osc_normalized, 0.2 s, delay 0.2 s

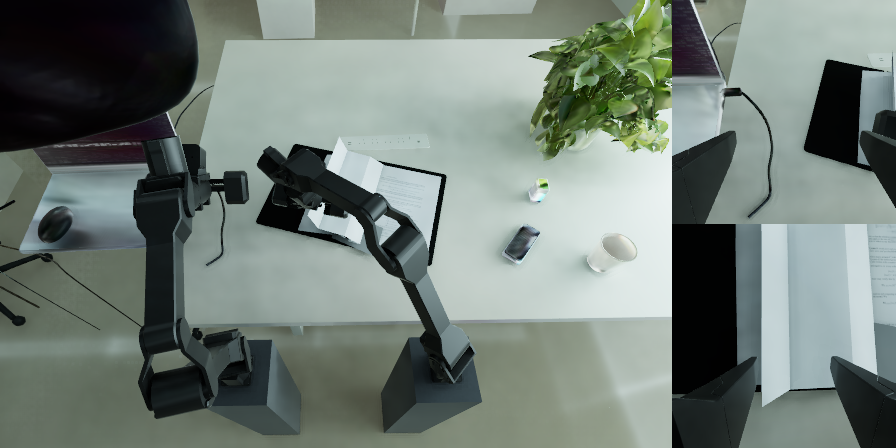R 377 49 109, 40 -19 -90, -30 -95 7, 50. L 319 267 276, 77 1 -64, 1 -100 -1, 86. Camera -191 2 876, 55 0 -83, -1 -100 -1

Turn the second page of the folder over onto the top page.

[-0.005, -0.014, 0.061, -0.003, 0.002, 0.004, -1.00, 0.000, 0.000, 0.000, 0.000, 0.000, 0.000, -1.00]
